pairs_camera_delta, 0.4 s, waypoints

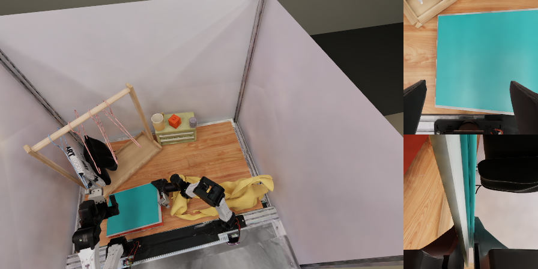R -297 305 1272, -97 17 17, -23 -53 -82, 7. L -471 357 1027, -17 -26 95, 97 -19 12, 87. Camera 1334, 0 -56 -83

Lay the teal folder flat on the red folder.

R: position x=-1 y=+9 z=+8 rotation rx=-1.0 ry=+1.0 rz=-1.9 grip=-7 | L: position x=+0 y=+0 z=+0 rotation rx=+0.0 ry=+0.0 rz=+0.0
